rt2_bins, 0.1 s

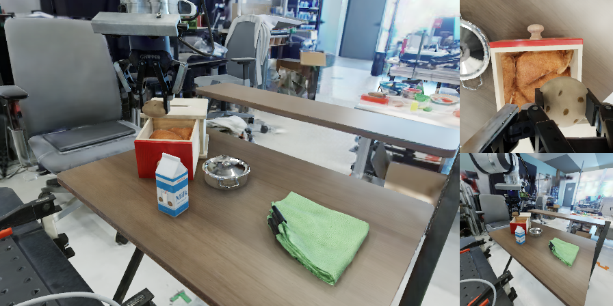R 581 196 143, 2 -1 -100, -66 75 -2, 44. Camera 251 -339 321, 66 63 -41, 71 -71 4

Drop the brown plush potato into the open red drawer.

0 130 127 127 128 128 128 243
